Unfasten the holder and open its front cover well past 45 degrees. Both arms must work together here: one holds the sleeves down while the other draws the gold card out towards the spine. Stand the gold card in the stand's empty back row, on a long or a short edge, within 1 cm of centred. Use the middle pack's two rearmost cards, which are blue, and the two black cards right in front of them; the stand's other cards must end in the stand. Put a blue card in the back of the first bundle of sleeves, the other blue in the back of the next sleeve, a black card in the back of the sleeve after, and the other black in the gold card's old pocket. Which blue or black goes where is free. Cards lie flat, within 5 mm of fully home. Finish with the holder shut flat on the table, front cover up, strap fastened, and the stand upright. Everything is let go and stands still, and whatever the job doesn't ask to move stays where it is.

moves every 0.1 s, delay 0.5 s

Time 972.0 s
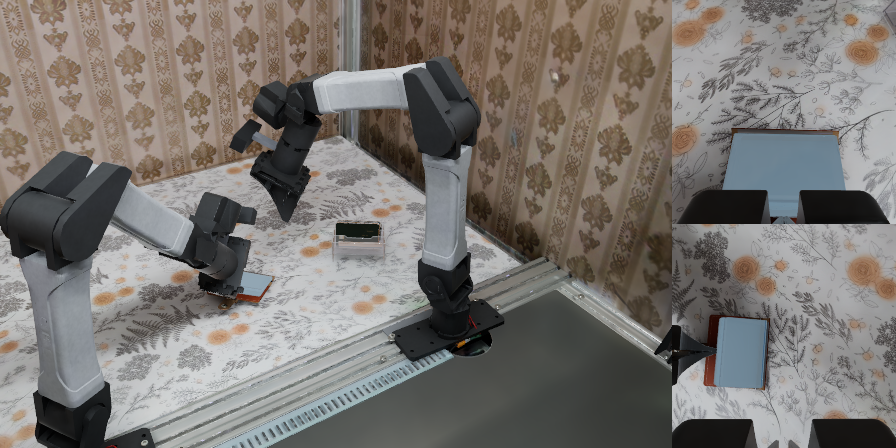C533 R481659500459591501518507598005 L456687476516573567597500477000

R534497516514495496500 L499503497
R525496512511496497500 L499503498
R520497510510496498500 L499503497
R517498509510496498500 L499503497
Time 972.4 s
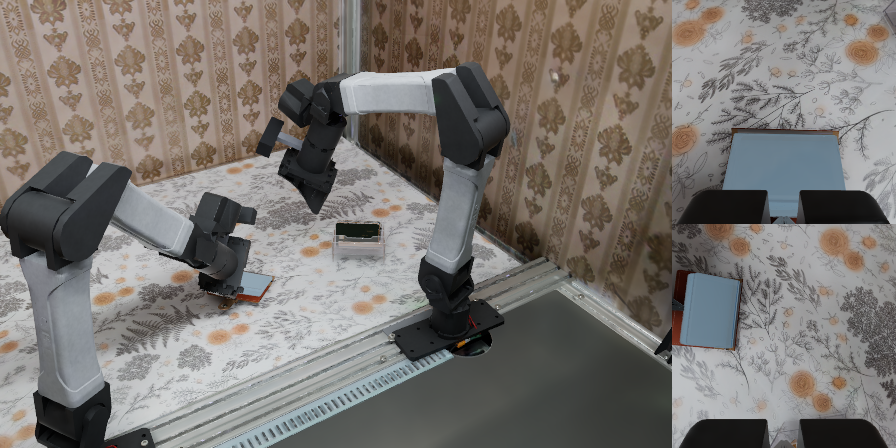C533 R493658504464592513515492599000 L456687476516573567597500477000

R517498507509496498500 L499503497
R512496505507497498500 L499503497
R508497504505498499500 L499503497
R506499504503499500500 L499503497
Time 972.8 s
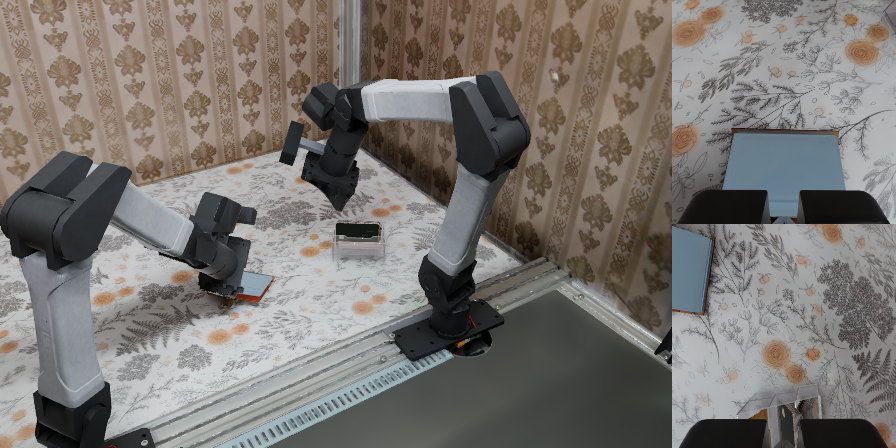C533 R504659509468592524511479597000 L456687476516573567597500477000

R507501503 L499503497
R505499502 L499503497
R501500500502499502500 L499503497
R499501500502499502500 L499503497
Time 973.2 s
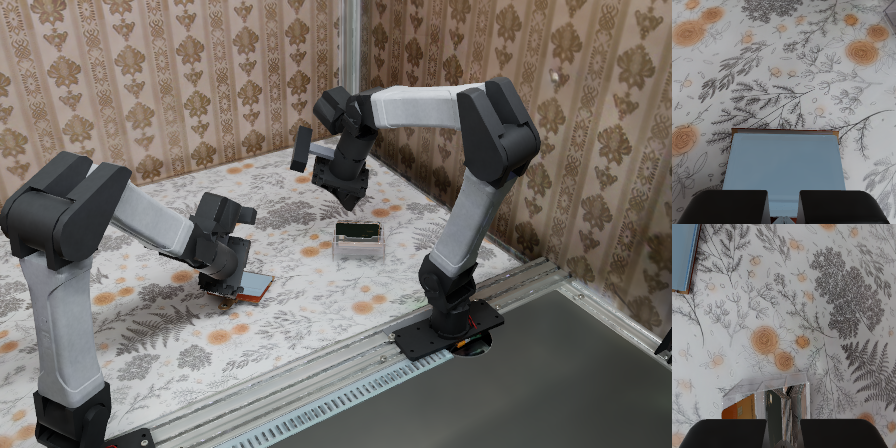C533 R509661511469591529508472596000 L456687476516573567597500477000

R499503499 L499503497
L499503497
R499498499 L499503497
R499496499 L499503497
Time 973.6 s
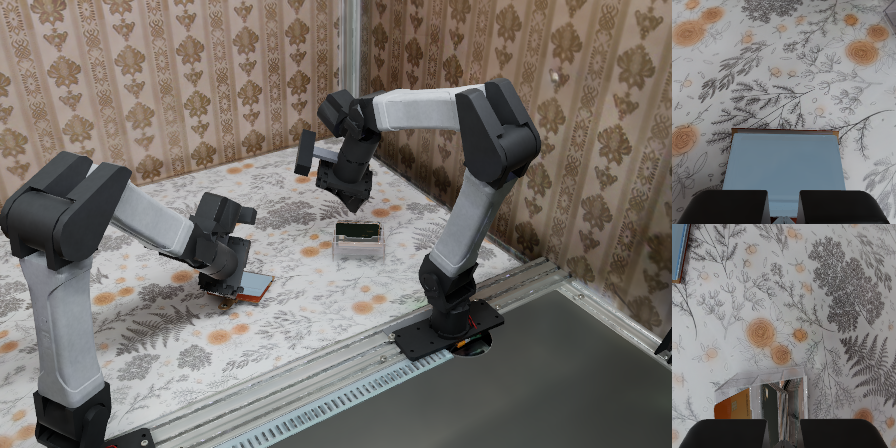C533 R511662512471591530507471595000 L456687476516573567597500477000

R499496499 L499503497
R499496499 L499503497
R499497499 L499503497
L499503497
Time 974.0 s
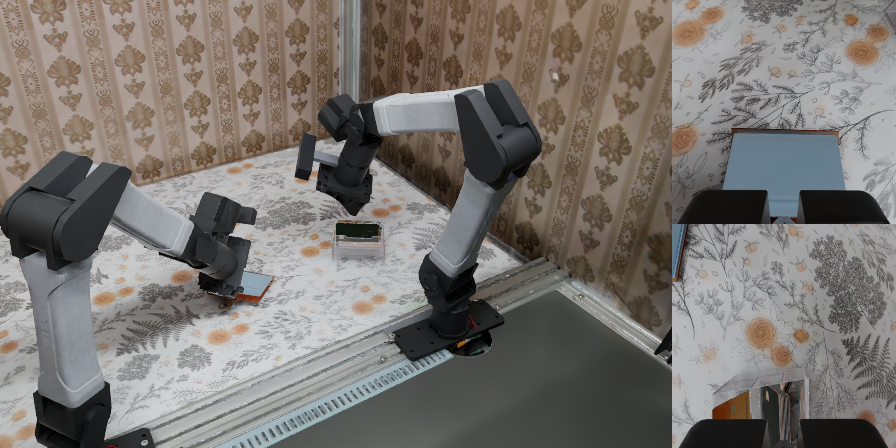C533 R511664512470591530507471595000 L456687476516573567597500477000

L499503497
L499503497
L499503497
L499503497
